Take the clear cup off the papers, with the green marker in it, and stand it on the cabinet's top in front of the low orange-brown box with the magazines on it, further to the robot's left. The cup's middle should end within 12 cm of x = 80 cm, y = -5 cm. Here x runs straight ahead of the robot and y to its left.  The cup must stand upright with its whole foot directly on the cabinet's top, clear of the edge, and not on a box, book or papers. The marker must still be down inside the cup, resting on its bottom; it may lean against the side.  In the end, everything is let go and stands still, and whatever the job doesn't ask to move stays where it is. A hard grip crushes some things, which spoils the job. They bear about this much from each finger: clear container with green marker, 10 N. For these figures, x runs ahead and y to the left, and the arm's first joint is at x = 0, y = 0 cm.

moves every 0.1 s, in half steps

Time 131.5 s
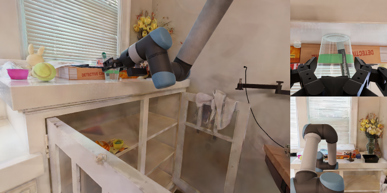C511 R458504416428540557438501421074

R501508502
R501506502
hold
hold
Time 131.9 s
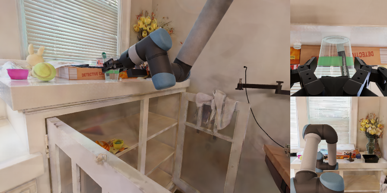C511 R458505416428540557438501421074

hold
hold
hold
R500498500500500500511
R500498500500500500511
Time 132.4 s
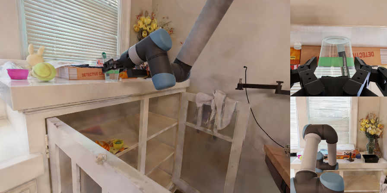C511 R458505416428540557438501421074

R500498500500500500511
R500498500500500500511
hold
hold
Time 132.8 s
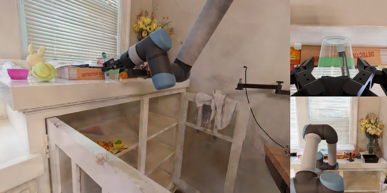C511 R458505416428540557438501421085

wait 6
R509492492
R518486484
R541468468
R561454451
R582438436
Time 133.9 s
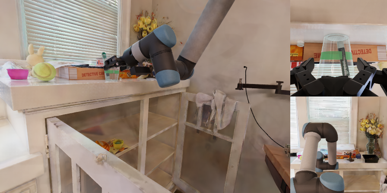C511 R462501413428540557438501421085

R597426423
R593432427
R582440436
R562456450
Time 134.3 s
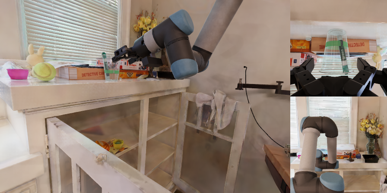C511 R473493405428540557438501421085

R546468464
R530480477
R517488486
R509494492
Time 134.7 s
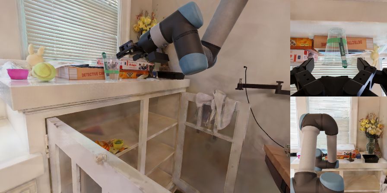C511 R477490402428540557438501421085

R505498496
R503500497
hold
hold
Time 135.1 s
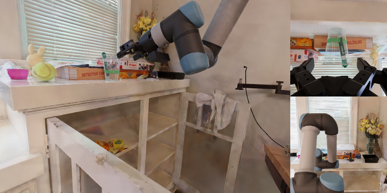C511 R477490401428540557438501421085

hold
hold
hold
hold
